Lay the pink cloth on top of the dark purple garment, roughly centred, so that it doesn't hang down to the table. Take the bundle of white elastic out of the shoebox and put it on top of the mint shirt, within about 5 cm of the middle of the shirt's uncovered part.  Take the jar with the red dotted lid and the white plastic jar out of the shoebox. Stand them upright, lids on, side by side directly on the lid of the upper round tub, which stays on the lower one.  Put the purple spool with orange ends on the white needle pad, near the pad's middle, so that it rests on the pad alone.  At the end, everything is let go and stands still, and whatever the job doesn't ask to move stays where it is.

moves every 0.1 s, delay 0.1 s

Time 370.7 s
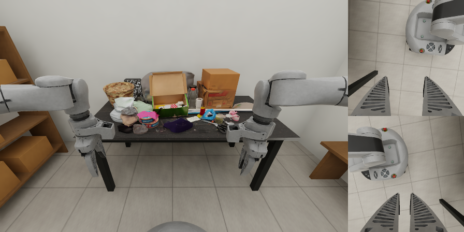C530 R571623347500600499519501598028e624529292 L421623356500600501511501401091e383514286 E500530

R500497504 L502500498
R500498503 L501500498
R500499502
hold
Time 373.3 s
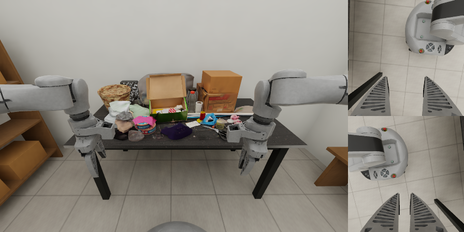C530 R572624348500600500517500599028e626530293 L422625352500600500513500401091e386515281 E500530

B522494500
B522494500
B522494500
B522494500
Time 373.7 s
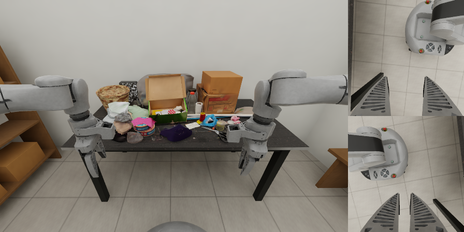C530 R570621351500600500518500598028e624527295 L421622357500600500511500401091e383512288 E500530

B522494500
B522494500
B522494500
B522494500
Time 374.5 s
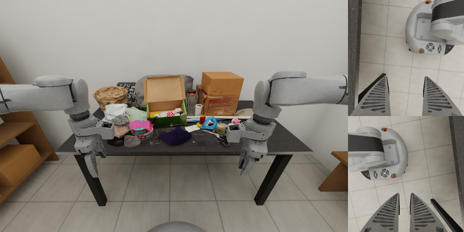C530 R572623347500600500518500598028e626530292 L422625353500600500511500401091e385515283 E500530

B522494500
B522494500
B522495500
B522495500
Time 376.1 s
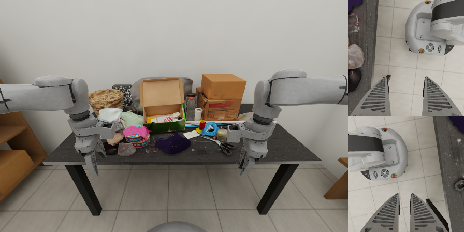C530 R572622349500600500518500598028e626528294 L422623355500600500512500401091e385513285 E500530

B522494500
B522494500
B522494500
B522494500
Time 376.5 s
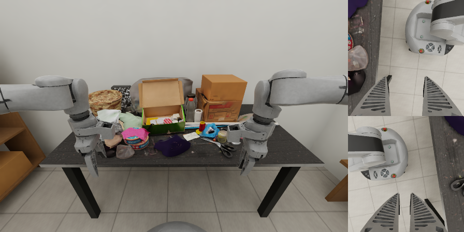C529 R573621351500600500518500598028e626527296 L423622357500600500512500401091e386512287 E500530

B522494500
B522494500
B522494500
B522494500
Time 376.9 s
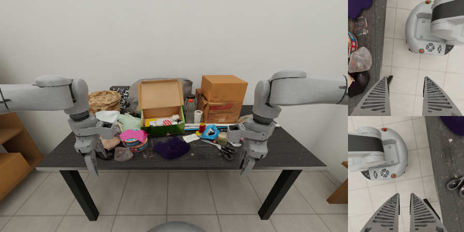C530 R575625344500600500518500598028e629531289 L426626350500600500511500401091e388516281 E500530

B522495500
B522495500
B521495500
B521494500
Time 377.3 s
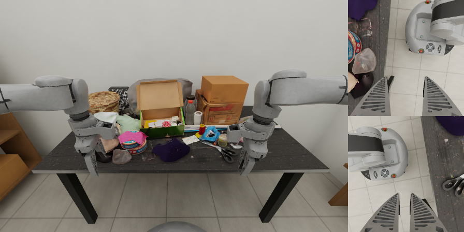C530 R571625347500600500518500598028e625531291 L422626353500600500511500401091e384516283 E500530

B521494500
B522494500
B522494500
B522494500
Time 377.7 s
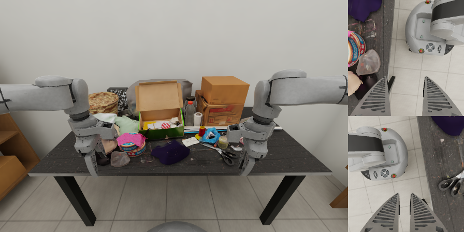C529 R569620351500600500518500598028e623526295 L420621357500600500511500401091e382511287 E500530

B522494500
B522494500
B522494500
B522494500
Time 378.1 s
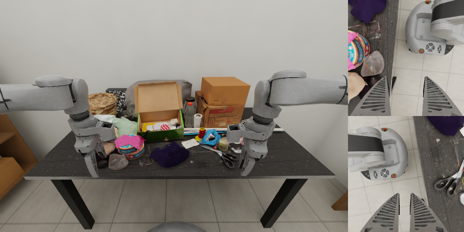C530 R573621348500600500518500598028e627527292 L424622354500600500511500401091e386512284 E500530

B522494500
B522494500
B522494500
B522494500
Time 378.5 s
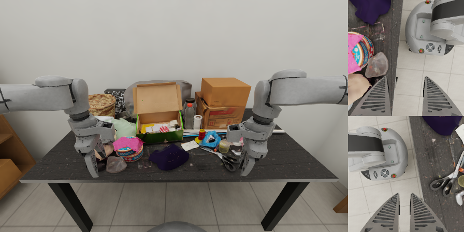C530 R571622350500600500517500598028e625528294 L421623355500600500512500401091e384513285 E500530

B522494500
B522494500
B522494500
B522494500
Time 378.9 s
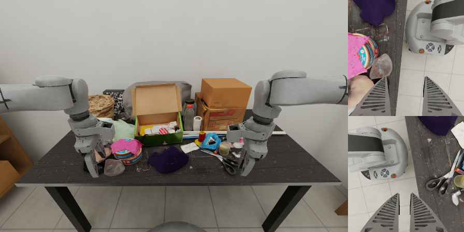C530 R570622350500600500518500598028e624528294 L421623355500600500512500401091e384513285 E500530

B522494500
B522494500
B522495500
B521495500
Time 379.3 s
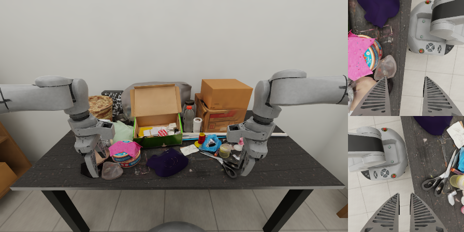C530 R570621345500600500520500598028e623527289 L421622353500600500510500400091e382512284 E500530

B521495500
B521494500
B522494500
B522494500
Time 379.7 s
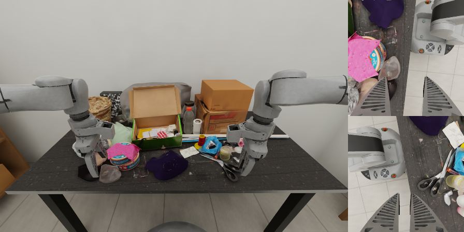C530 R573622346500600500519500598028e626529290 L424623353500600500511500401091e386514283 E500530

B522494500
B522494500
B522494500
B522494500
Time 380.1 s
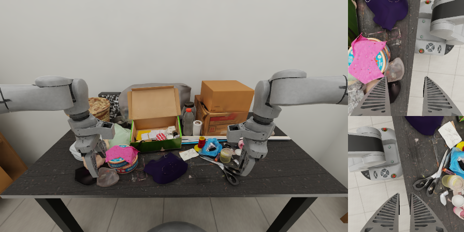C530 R571622348500600500519500598028e624529292 L421623355500600500510500401091e383514286 E500530

B522494500
B522494500
B522494500
B522494500
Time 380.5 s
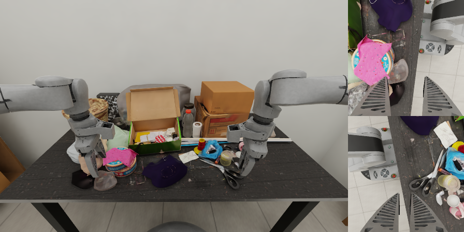C530 R572622348500600500518500598028e626528292 L422623354500600500511500401091e385513284 E500530

B522494500
B522494500
B522494500
B522494500
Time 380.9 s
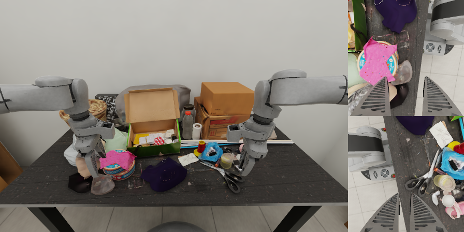C530 R572621349500600500517500599028e626528294 L422623353500600500512500401091e386513283 E500530

B522494500
B522494500
B522494500
B522494500
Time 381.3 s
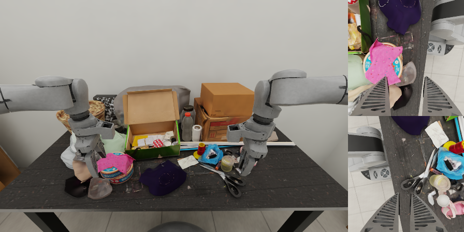C530 R573623349500600500518500598028e626530293 L423624355500600500511500401091e385515285 E500530

B522495500
B522495500
B522495500
B521494500
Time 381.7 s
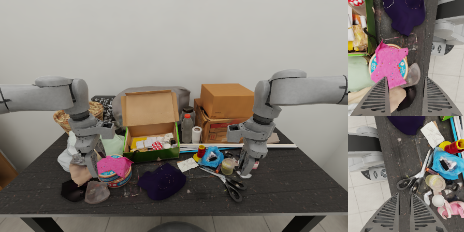C530 R571623347500600500517500599028e625529292 L421624352500600500512500401091e385514281 E500530

B521494500
B521494500
B522494500
B522494500
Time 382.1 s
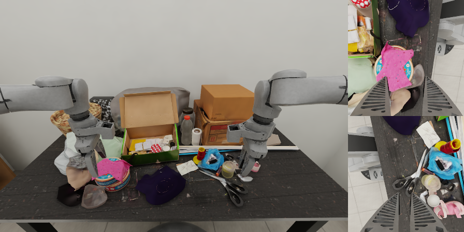C530 R571621347500600500518500598028e625527291 L422622353500600500511500401091e384512283 E500530

B522494500
B522494500
B522494500
B522494500
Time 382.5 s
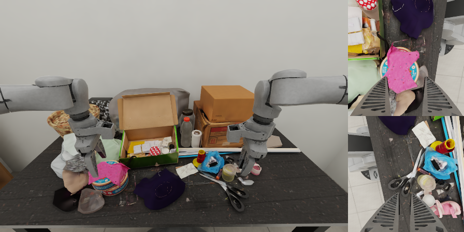C531 R570625350500600500518500598028e624531294 L421626356500600500511500401091e383516287 E500530

B522494500
B522494500
B517495500
B512496500
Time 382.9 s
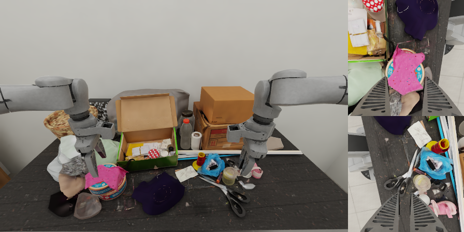C530 R572622349500600500519500598028e625528293 L423623357500600500510500401091e384513287 E500530

B507497500
hold
hold
hold
